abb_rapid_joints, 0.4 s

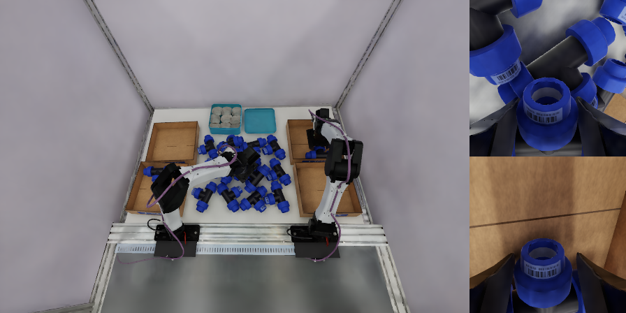R joints -7 122 90 -40 13 -11, 433 -399 28, 28 -25 -93, 0 -97 26, 64. L joints -52 104 73 -37 -16 -96, 267 -27 79, 44 -13 -89, 63 -65 41, 55. Camera -159 -4 981, 49 5 -87, 1 -100 -5
T_ROB_R: MoveAbsJ [-7.3,122.1,90.1,-40.2,13.3,-11.1], vmax, fine, tool0;
T_ROB_R: g_MoveTo 63.5;
T_ROB_L: MoveAbsJ [-52.5,104.1,73.4,-37.2,-16.3,-96.4], vmax, fine, tool0;
T_ROB_L: g_MoveTo 54.7;

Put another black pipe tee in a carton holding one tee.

T_ROB_R: MoveAbsJ [-5.8,118.9,101.1,-55.6,13.4,-9.5], vmax, fine, tool0;
T_ROB_R: g_MoveTo 63.3;
T_ROB_L: MoveAbsJ [-48.9,100.9,84.4,-52.4,-14.8,-90.0], vmax, fine, tool0;
T_ROB_L: g_MoveTo 14.0;
